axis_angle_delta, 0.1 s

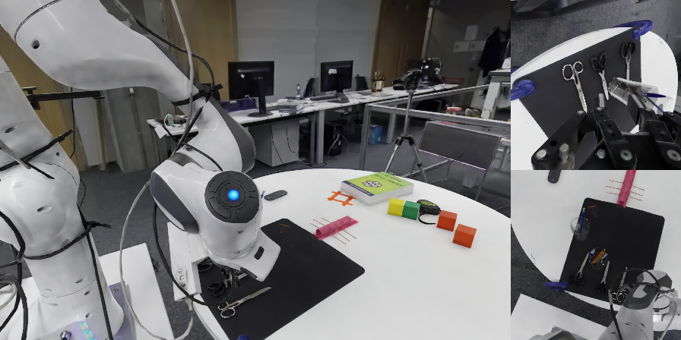R 300 -92 151, 15 59 -80, 16 78 60, 35. Camera 132 -586 579, 42 83 -37, 89 -46 -3

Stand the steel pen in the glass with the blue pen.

position: 2.0 3.8 3.0; rotation: -0.89 -0.24 0.39 9.2; gripper: 3.1
